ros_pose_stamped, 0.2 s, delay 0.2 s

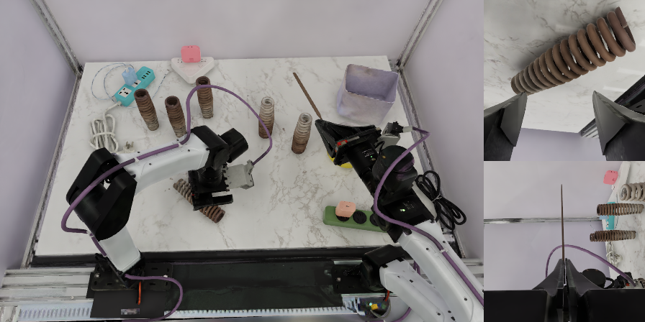R 272 -154 301, 92 38 -1, -1 -1 -100, 3. L 206 151 71, 3 11 -99, -98 -21 -6, 76. Camera -184 15 936, 49 1 -87, 2 -100 -1
right_pose: {position: {x: 0.2720, y: -0.1538, z: 0.3013}, orientation: {x: -0.593, y: 0.395, z: -0.391, w: 0.583}}
right_gripper: {position: 0.0026}
left_pose: {position: {x: 0.2063, y: 0.1505, z: 0.0715}, orientation: {x: -0.777, y: 0.627, z: 0.022, w: 0.054}}
left_gripper: {position: 0.0755}

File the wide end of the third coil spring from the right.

right_gripper: {position: 0.0000}
left_pose: {position: {x: 0.2066, y: 0.1510, z: 0.0805}, orientation: {x: -0.974, y: 0.223, z: 0.028, w: -0.004}}
left_gripper: {position: 0.0759}
